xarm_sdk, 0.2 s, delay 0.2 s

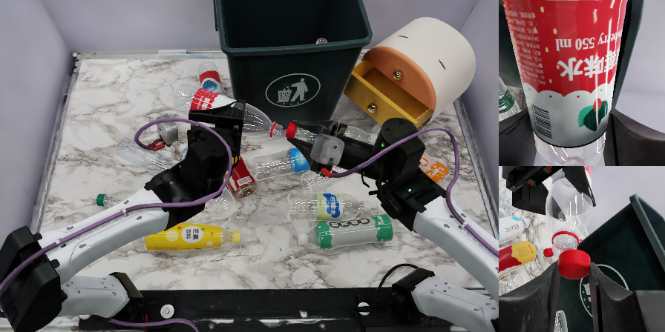R 275 -58 303, 40 92 -3, 66 -26 71, 29. L 331 59 285, 98 -7 -18, 18 -9 98, 53. Camera -168 36 974, 48 0 -87, -1 -100 0
right.set_servo_cartesian([274.9, -57.6, 303.3, 92.3, -45.0, 154.9])
right.set_gripper_position(275)
left.set_servo_cartesian([331.4, 58.7, 285.4, 100.5, -4.3, 85.0])
left.set_gripper_position(502)

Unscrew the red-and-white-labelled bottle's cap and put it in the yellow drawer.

right.set_servo_cartesian([273.4, -57.1, 300.8, 92.7, -45.4, 155.7])
right.set_gripper_position(123)
left.set_servo_cartesian([332.2, 60.1, 291.2, 99.6, -3.3, 85.5])
left.set_gripper_position(359)
